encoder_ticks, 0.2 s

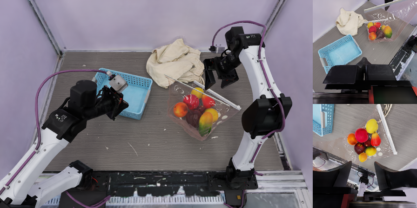R joints 4 107 113 -85 -17 -9, 345 -237 220, 16 31 -94, 28 -93 -26, 78. L joints -31 51 56 -33 16 8, 223 122 274, 59 -68 -44, -76 -65 0, 0. Camera -181 16 943, 52 -1 -86, -1 -100 0
2091,3270,3333,1086,1852,1949,78,1692,2623,2687,1672,2230,2139,0

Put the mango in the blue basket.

2073,3242,3232,1073,1831,1966,79,1692,2623,2687,1672,2230,2139,0
